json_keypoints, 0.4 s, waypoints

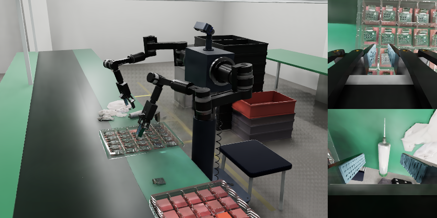R 406 -408 104, -32 -12 -94, 33 -94 0, 78. L 468 44 87, 42 1 -91, 3 -100 0, 29. Camera 914 1670 859, -33 -88 -34, -94 35 0
{"right": {"points": [444.7, -393.7, 217.2, 390.0, -361.4, 104.3, 422.3, -453.8, 104.6]}, "left": {"points": [417.0, 42.5, 195.6, 468.6, 19.4, 87.0, 467.1, 68.0, 86.9]}}

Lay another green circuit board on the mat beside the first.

{"right": {"points": [445.0, -396.7, 217.1, 390.5, -362.9, 104.0, 422.2, -457.7, 104.6]}, "left": {"points": [414.5, 23.3, 175.8, 464.6, -2.4, 67.0, 464.9, 47.6, 66.8]}}
